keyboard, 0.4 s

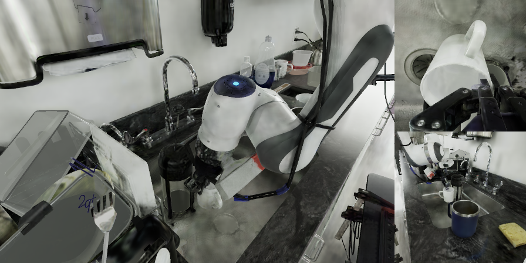R -8 461 422, -20 96 20, -73 -1 -68, 7. Camera 441, -2 53 84, 100 4 0

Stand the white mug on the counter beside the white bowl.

> d43 r54 w16 e5 x7
